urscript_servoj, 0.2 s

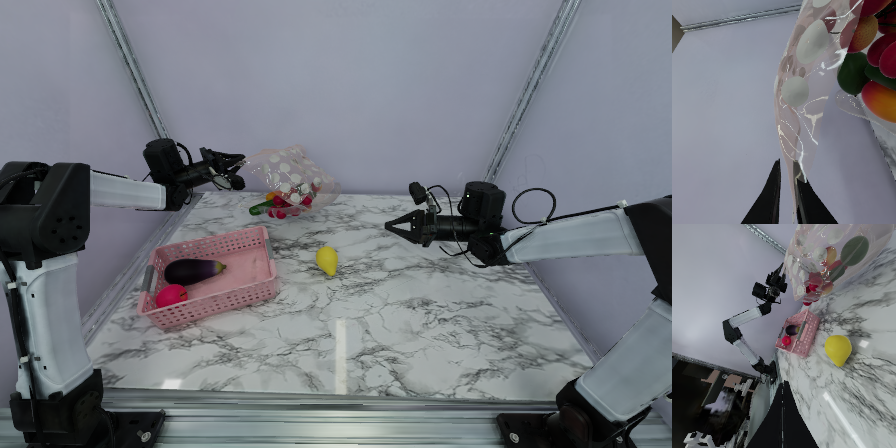R joints 19 99 48 39 -62 51, 343 -130 202, 16 98 -10, 46 -17 -87, 0. L joints -1 122 82 41 47 94, 572 266 244, 66 -75 2, 9 5 -99, 15. Camera -90 2 574, 76 -1 -65, 0 -100 2
servoj([0.3273, 1.7199, 0.8291, 0.6850, -1.0741, 0.8968]) # right
rq_move(255) # right
servoj([-0.0152, 2.1300, 1.4339, 0.7228, 0.8285, 1.6444]) # left
rq_move(214) # left

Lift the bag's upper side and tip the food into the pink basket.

servoj([0.0214, 1.9512, 1.3157, 0.6514, 0.8407, 1.5941]) # left
rq_move(255) # left
